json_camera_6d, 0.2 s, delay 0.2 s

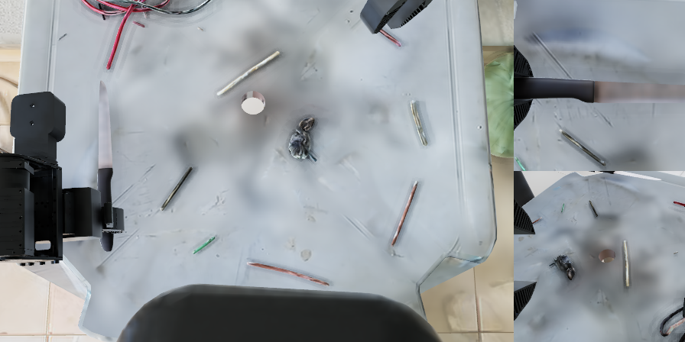R 148 -178 714, -50 53 69, 66 -28 70, 44. L -197 68 783, 14 15 98, 99 -9 -13, 20. Camera 851, 2 -20 -98
{"right": {"position": [0.148, -0.178, 0.714], "rotation": [-0.559, -0.803, 0.208, 0.660, -0.279, 0.698], "gripper": 0.044}, "left": {"position": [-0.197, 0.068, 0.783], "rotation": [-0.068, -0.984, 0.165, 0.987, -0.090, -0.130], "gripper": 0.020}}

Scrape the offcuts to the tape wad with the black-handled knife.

{"right": {"position": [0.109, -0.156, 0.725], "rotation": [-0.517, -0.836, 0.184, 0.647, -0.241, 0.724], "gripper": 0.042}, "left": {"position": [-0.146, 0.037, 0.783], "rotation": [-0.188, -0.972, 0.141, 0.936, -0.220, -0.274], "gripper": 0.000}}
